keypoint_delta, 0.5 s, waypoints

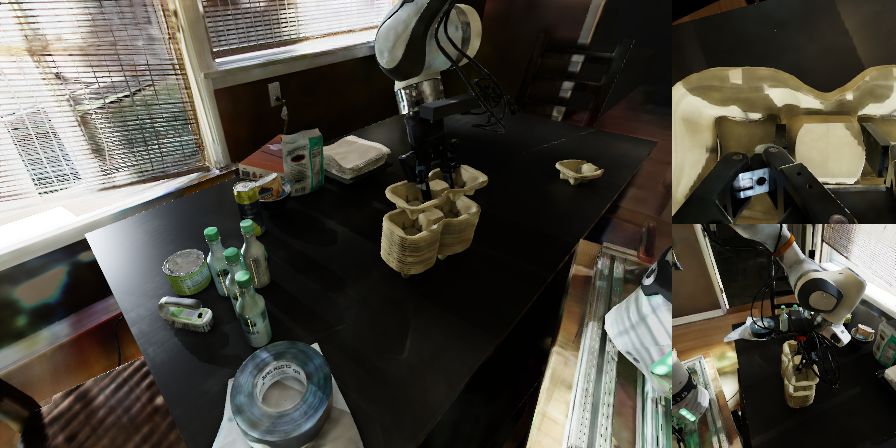R 202 359 603, 23 90 -36, -88 3 -47, 57. Camera 540, -2 58 81, 100 4 0

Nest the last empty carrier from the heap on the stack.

R500508493457504479528499517
